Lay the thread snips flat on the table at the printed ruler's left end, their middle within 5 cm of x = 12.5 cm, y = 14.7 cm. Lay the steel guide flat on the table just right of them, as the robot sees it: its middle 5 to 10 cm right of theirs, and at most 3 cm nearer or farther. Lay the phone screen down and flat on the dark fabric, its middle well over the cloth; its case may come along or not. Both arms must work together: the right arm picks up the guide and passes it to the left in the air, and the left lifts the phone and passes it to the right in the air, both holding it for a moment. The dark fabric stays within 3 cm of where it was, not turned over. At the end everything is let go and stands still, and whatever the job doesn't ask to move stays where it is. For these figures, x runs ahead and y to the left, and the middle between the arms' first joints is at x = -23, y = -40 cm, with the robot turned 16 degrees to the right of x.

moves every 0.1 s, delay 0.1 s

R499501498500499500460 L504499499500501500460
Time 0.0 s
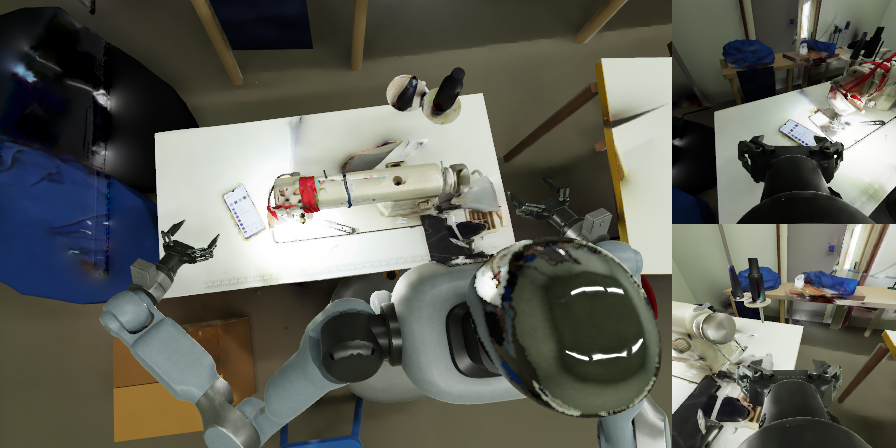C579 R625748324467556577592501539103e645705177 L404753297529558576593501464104e450709179

R498501497500498500460 L508499498500502501460
R497503493499497499460 L518498495499505501460e499484487
R496504490499496499460e513481496 L525497492498507501460e498478483
R494505488499495499460e515477496 L531498490498508502466
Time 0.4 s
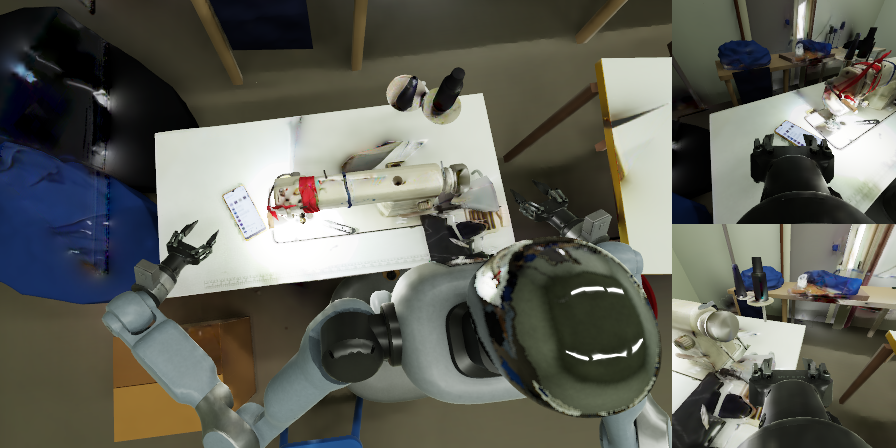C579 R624748322465556575591501542053e646702176 L410753295533559574591501459052e450706176

R494507486498494498469 L534496490499509503478
R493507486498494498484 L536495490498510503491e502479484
R493506486499494499494 L535494491498509503500e499473484
R493506486499494499500 L535496490498509503500
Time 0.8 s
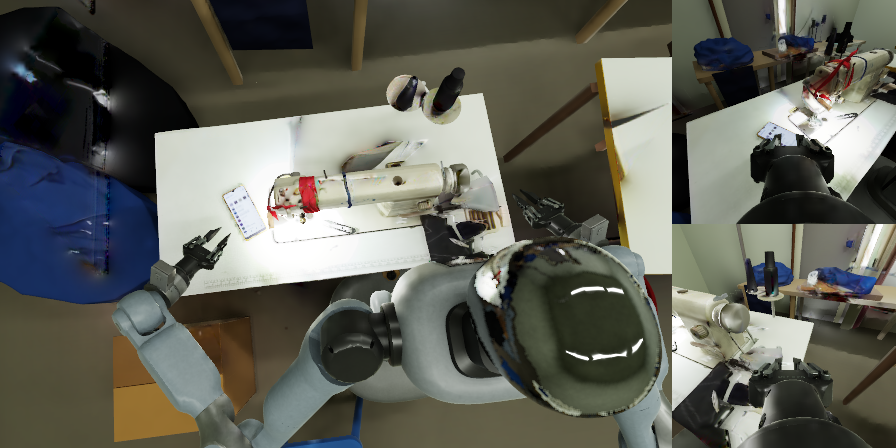C579 R621750317459557571587500550022e650695175 L423751291539562568585503448030e451699170

R494507486498494498500 L536496489498510502500
R493506486498493498500 L536495489498510502500e501479489
R493505486499493499500 L535495490499509502500e499475488
R494506486499494499500 L536496490498509502500
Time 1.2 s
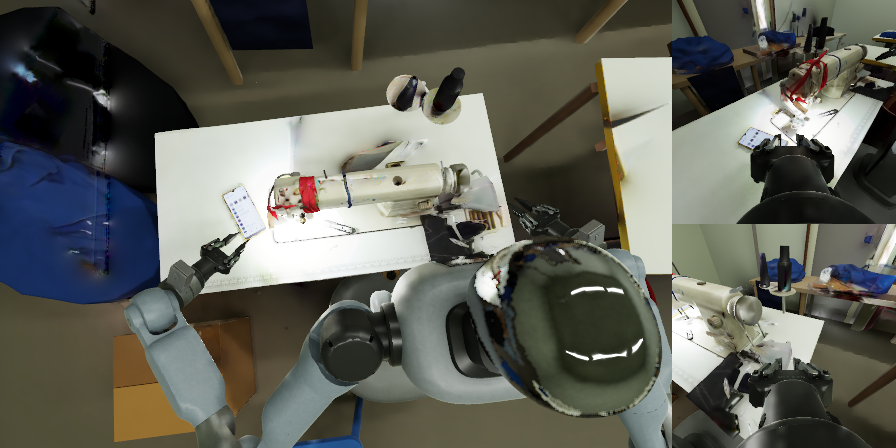C579 R617752311454559566582499557022e652691174 L437749287546564562578504438030e452692165

R495507486498494498500 L536495490498510502500
R493506486498494498500 L536495490498510502500
R493506486499494499500 L535495490499509503500e500477492
R492506486499494499500 L536496491499509503500e498473493
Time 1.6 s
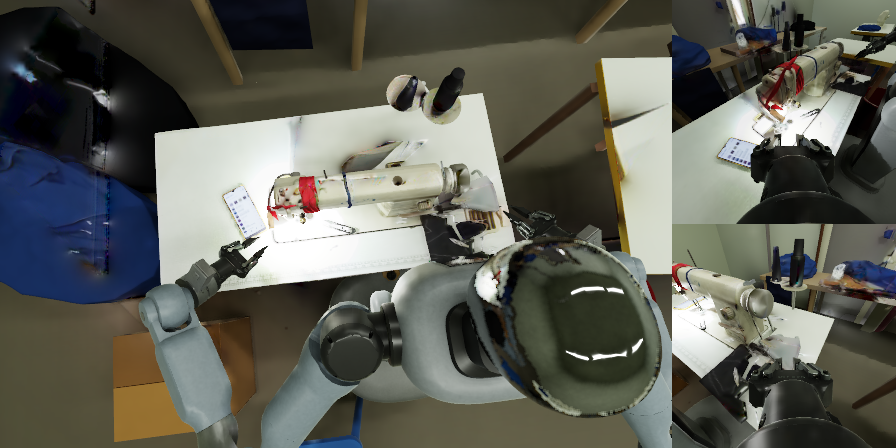C579 R615754306450561561577499564022e654687173 L451747283551567554570505428030e452686163

R492507485498494499500 L537498490498510502500
R492506485499493499500 L537499494498510502500
R492506486499493499500 L536501496498510502500
R493507486498494499500 L538504498498510502500e489485505
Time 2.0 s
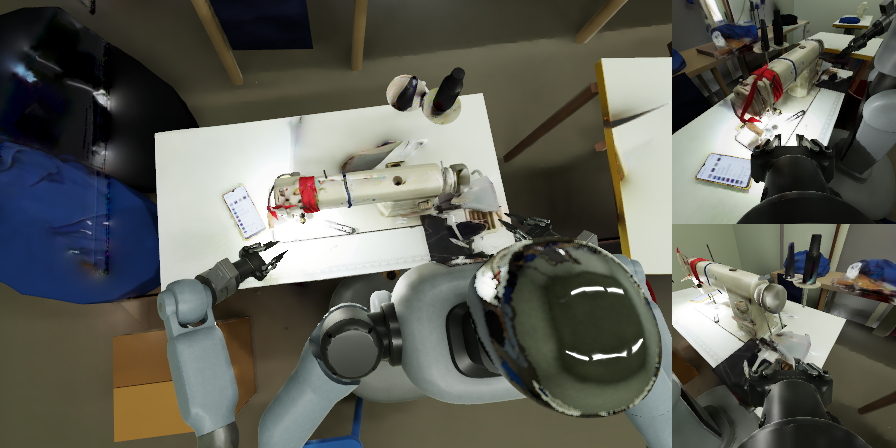C579 R612756302446563556572498570022e655684173 L463747281555570547561505421030e451680161

R493506486498494499500 L537505499498509502500e487484507
R492506485498494499500 L538506498498510502500
R492506485499494499500 L538506499498510502500
R492506485499493499500 L538505499498509502500
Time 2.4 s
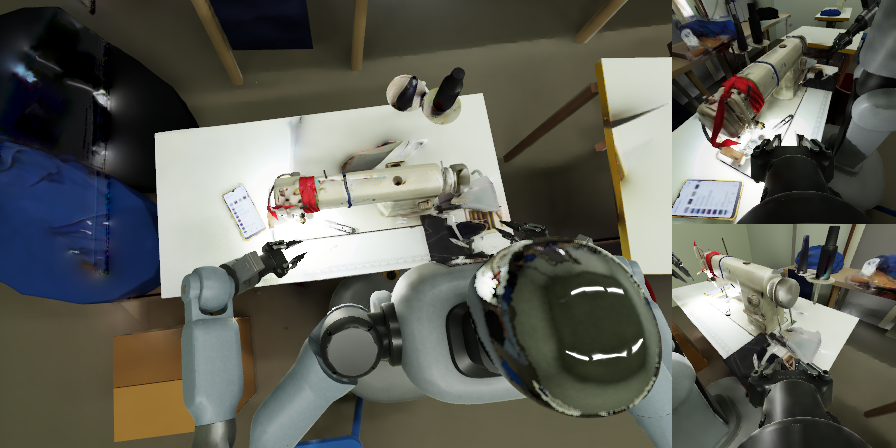C579 R609759296443565550565499576022e657681174 L479749281558573536549505413030e446676165

R492506485498493499500 L538505499499509502500
R493506486498494499500 L538505499499510501500
R492506485499494499500 L537505499498510501500
R492506485499494499500 L536504499498509502500
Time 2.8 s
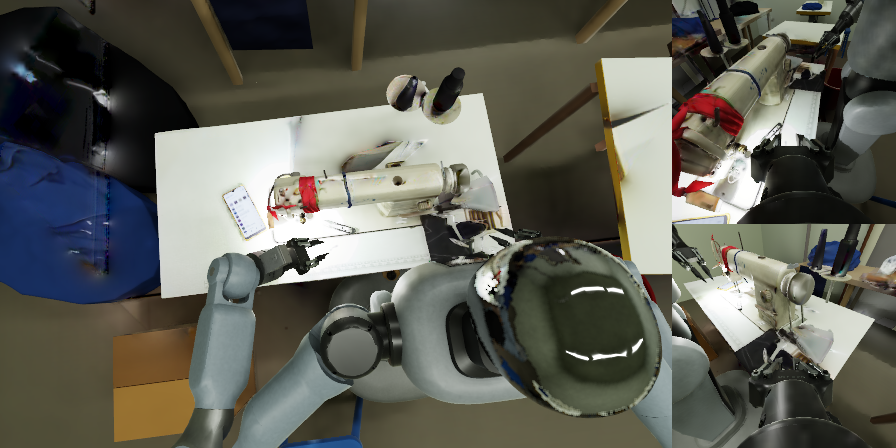C579 R606761290440567544558499581022e659679174 L493752280560575527537504407030e438674172

R491506485498493499500 L537504499499509502500
R492505486498494499500 L535504499499509502500
R493504488499495499500 L530503499499508502500
R494503490499496499500 L524502499499507501500
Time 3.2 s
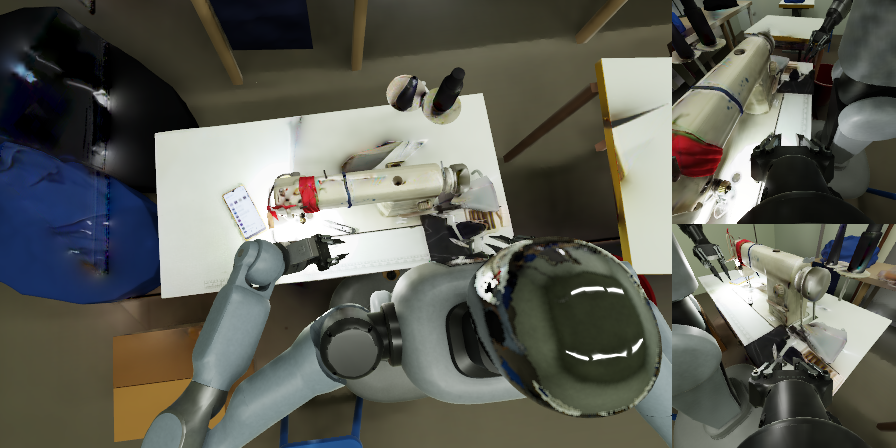C579 R604763286438568538552499586022e661677175 L506754280560578519527503404030e430673183

R495502492499496499500 L519502499499505501500
R495502493500496500500 L515502500499504501500
R496502494 L513501499500503500500
R498502495499498500500 L510501500500503500500
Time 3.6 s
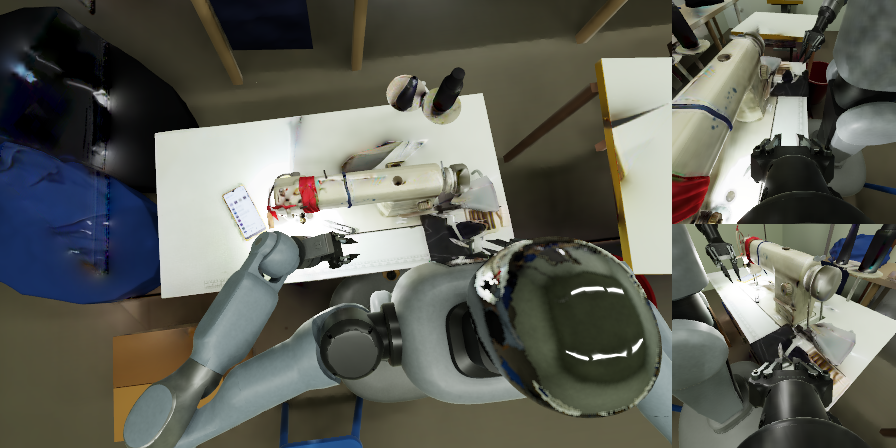C579 R602764283436569535548499588022e662676176 L513755280560578515521502402030e425671192

R498502495 L509501499
R499502496 L506500500
R498501497499499500500 L506500499500502500500
R498501497 L507501500
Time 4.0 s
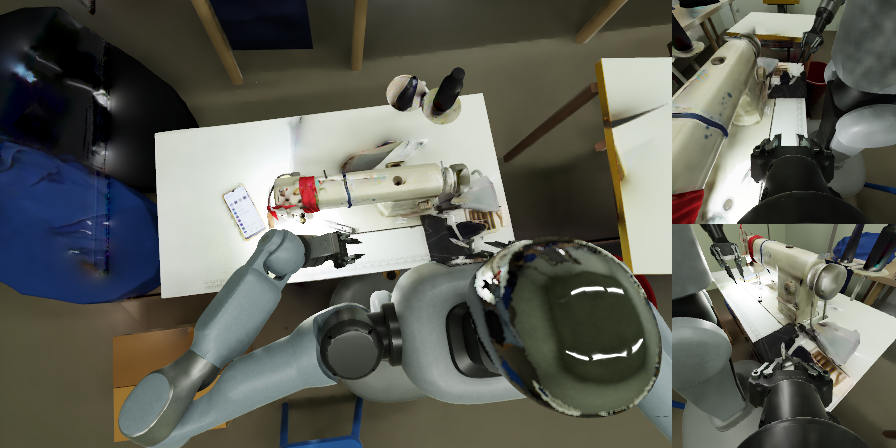C579 R602764282436569534547500588022e662675176 L515755280561578513519502402030e423670197

R498501496500498499500 L507501500500502501500
R498501497 L505500499
R498500499 L503499500
hold
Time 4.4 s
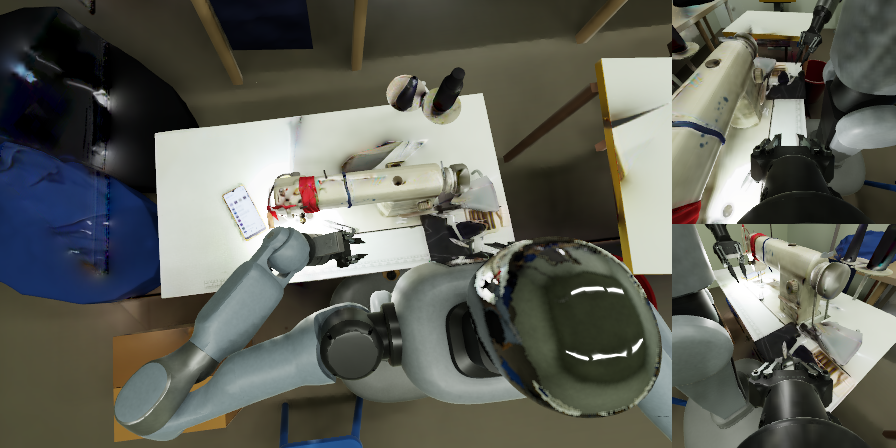C579 R601765281436570533545500589022e662675176 L517755280560579512517502401030e421669200

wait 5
R497503501
R494506502
R488512505500499501500
R483517508
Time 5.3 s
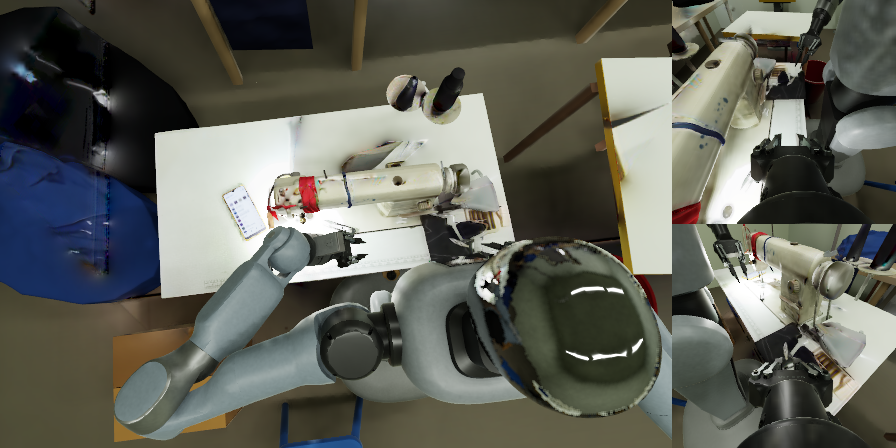C579 R598767282436569532544500590022e664678178 L517755280560579512517502401030e421669200

R482519508500499500500
R483517507
R489512505499499500500
R492508504
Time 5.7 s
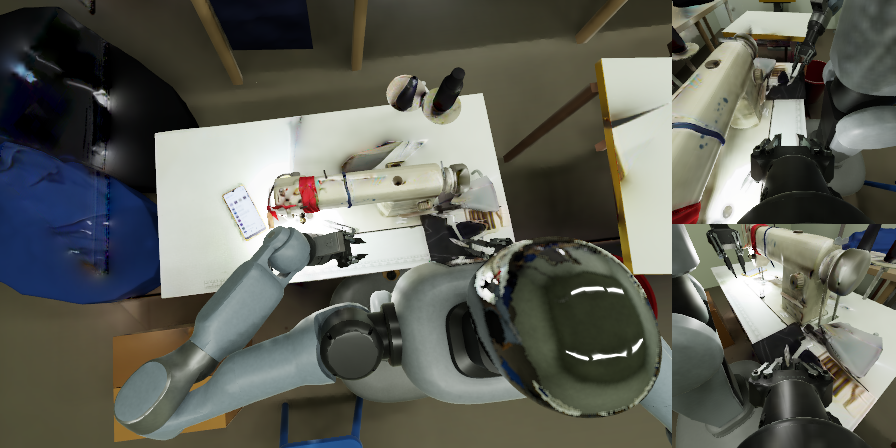C579 R592773285435570531543500590022e666685183 L517755280560579512517502401030e421669200

R494508504
R496505502500499500478
R500502501500500500478
R501501500500500500486
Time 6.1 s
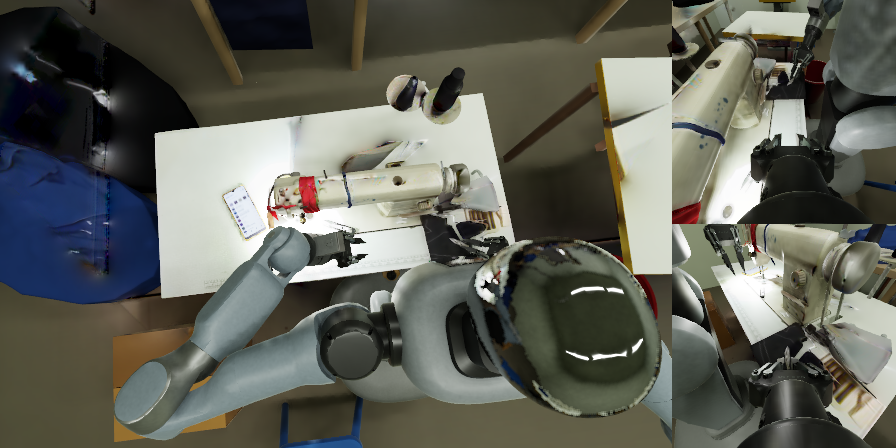C579 R590775286435570530542500591009e667688185 L517755280560579512517502401030e421669200

hold
hold
hold
hold
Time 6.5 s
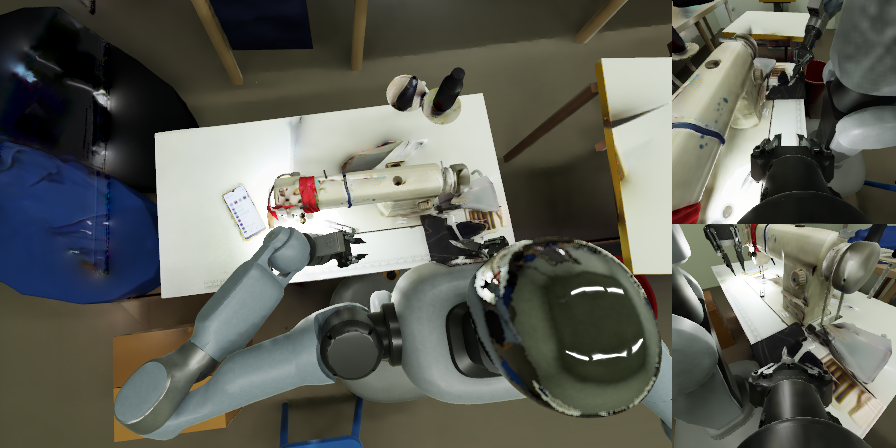C579 R590775286435570530542500591000e667688185 L517755280560579512517502401030e421669200

R500498500
R500495500
R500490500
R500486500
R500488500
R499491500
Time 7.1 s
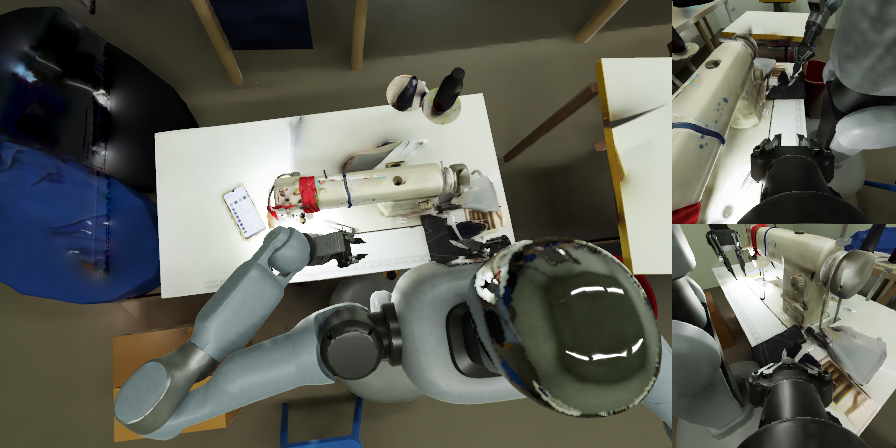C579 R590771286435570530542500591000e667687184 L517755280560579512517502401030e421669200

R499495499
R500497500
hold
hold
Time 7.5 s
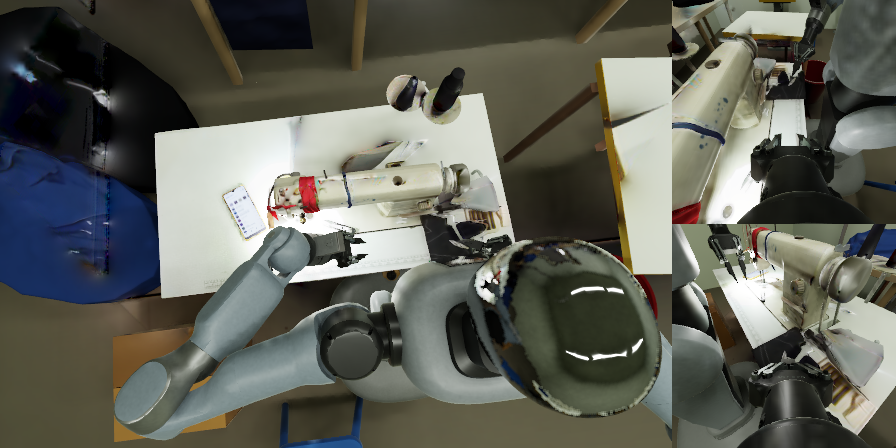C579 R590770286435570530542500591000e667686184 L517755280560579512517502401030e421669200

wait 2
R499500499500500500522
R499501498500500500522
R499502498500500500518
R499503498500499500506
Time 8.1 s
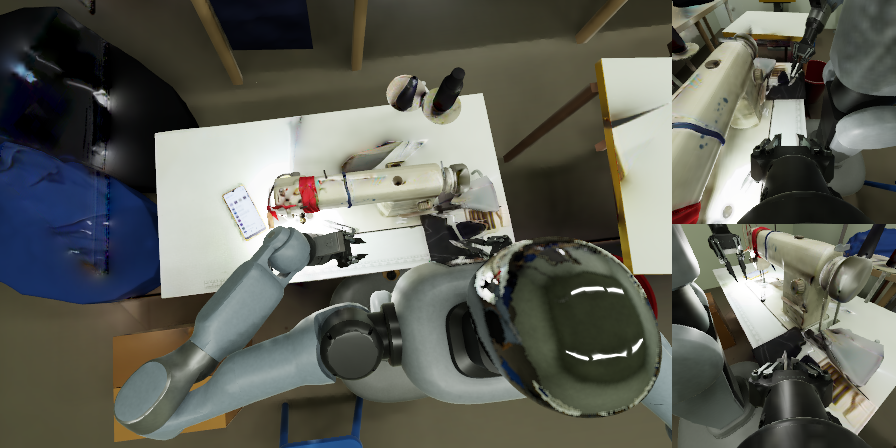C579 R590770285435570530542500591020e667686184 L517755280560579512517502401030e421669200

R499506498
R499509498
R499511499
R500512500
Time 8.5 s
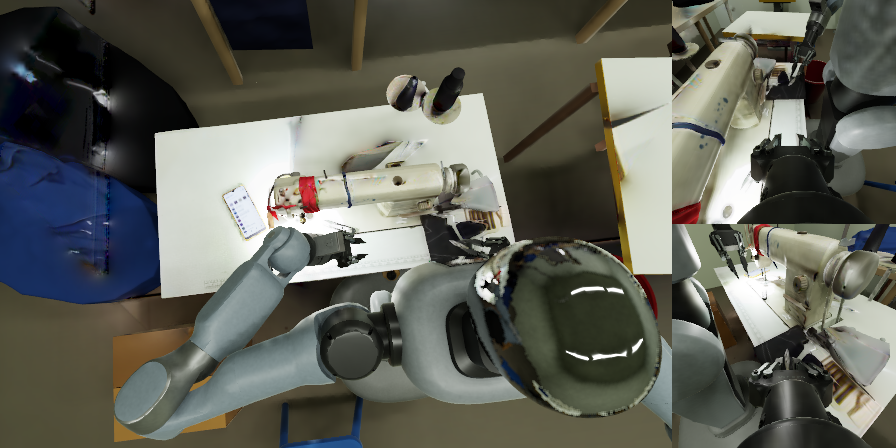C579 R590773284435570529542500591021e667687184 L517755280560579512517502401030e421669200

R500510501
R500508501
R500504501501500500479
R500501501501500500479
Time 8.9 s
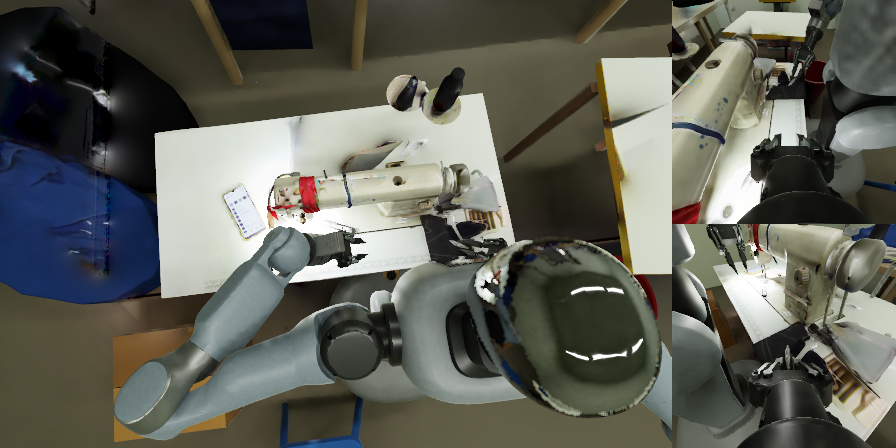C579 R590776284435570530542500591014e667688185 L517755280560579512517502401030e421669200

R500500501500500500486
R500500501500500500490
R500501501500500500490
R500500501500500500490
R500498500
R500495500
R500490500
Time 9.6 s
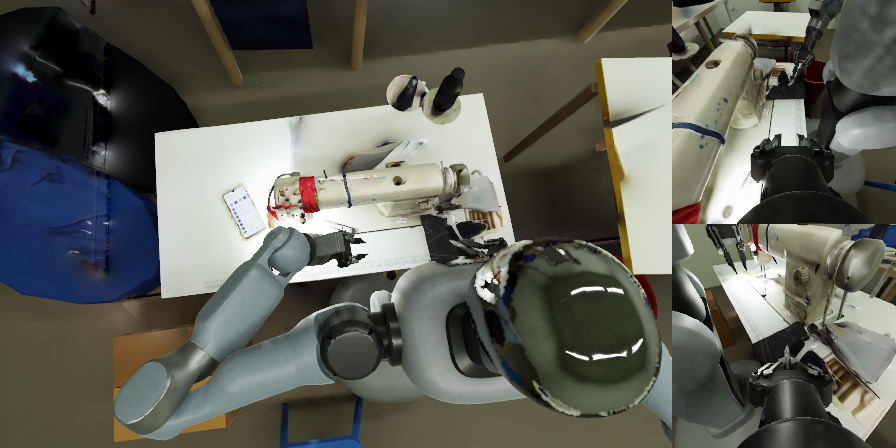C579 R590775285435570530542500591011e667688185 L517755280560579512517502401030e421669200

R500487499
R499488499
R499491500
R499495500
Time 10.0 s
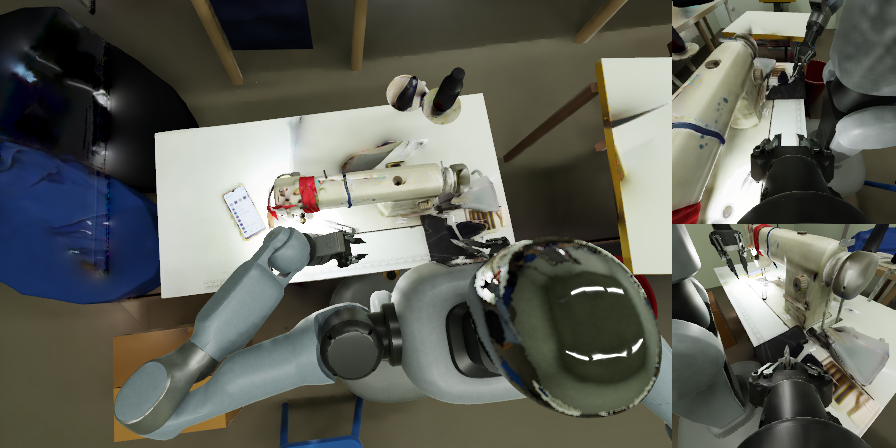C579 R590771285435570530542500591011e667686184 L517755280560579512517502401030e421669200

R500498500
hold
hold
R496499499500499500490
R492498499500498500490
